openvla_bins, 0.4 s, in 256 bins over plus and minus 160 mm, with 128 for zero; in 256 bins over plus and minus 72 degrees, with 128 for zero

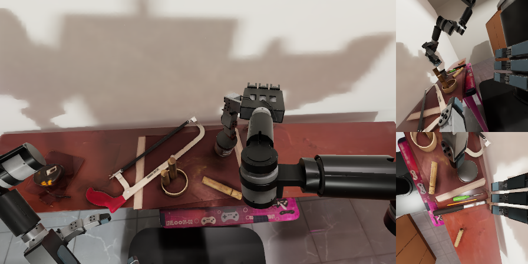R 136 -8 671, -7 80 60, -80 31 -51, 100, tips -110 -47 141, -149 -160 136, -124 -181 134, -97 -199 127. L -224 270 576, 71 -50 49, 70 56 -44, 109, tips -110 45 143, -155 169 134, -129 188 131, -104 208 123. Base. Camera 734, 6 -49 -87

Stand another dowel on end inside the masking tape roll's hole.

217 141 187 148 129 135 221 128 128 128 128 128 128 128 128 128 128 128 128 128 128 128 128 128 128 243 128 128 128 128 128 128 128 128 128 128 128 128 128 128 128
